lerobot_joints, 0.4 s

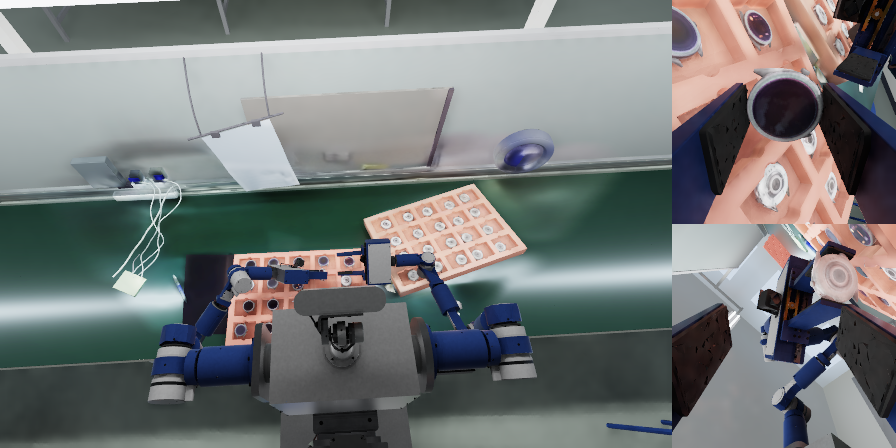R joints -82 79 74 -76 104 78 35, 374 -19 144, 0 100 0, -71 0 -71, 61. L joints -90 -79 127 -122 -44 67 -18, 359 56 102, 16 -84 -52, -49 -52 70, 41. Camera -169 10 1285, 53 -2 -85, -6 -100 -2
{"right_j1.pos": -81.9, "right_j2.pos": 79.3, "right_j3.pos": 74.3, "right_j4.pos": -75.6, "right_j5.pos": 104.5, "right_j6.pos": 77.9, "right_j7.pos": 35.4, "right_grip.pos": 71, "left_j1.pos": -90.0, "left_j2.pos": -79.0, "left_j3.pos": 127.1, "left_j4.pos": -122.0, "left_j5.pos": -43.9, "left_j6.pos": 66.9, "left_j7.pos": -18.0, "left_grip.pos": 47}

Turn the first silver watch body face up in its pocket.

{"right_j1.pos": -82.3, "right_j2.pos": 77.3, "right_j3.pos": 75.5, "right_j4.pos": -76.3, "right_j5.pos": 105.8, "right_j6.pos": 79.5, "right_j7.pos": 35.9, "right_grip.pos": 72, "left_j1.pos": -93.4, "left_j2.pos": -84.6, "left_j3.pos": 137.4, "left_j4.pos": -124.4, "left_j5.pos": -24.4, "left_j6.pos": 79.2, "left_j7.pos": -35.7, "left_grip.pos": 33}
